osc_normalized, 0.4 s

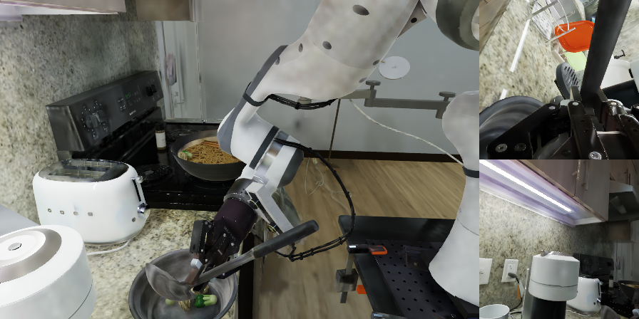R 553 121 95, 41 86 -31, 54 4 84, 19. Camera 462 489 491, 4 -91 -41, -100 -5 0

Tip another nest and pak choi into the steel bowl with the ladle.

[0.002, 0.004, 0.004, -0.004, 0.003, 0.001, 1.00]
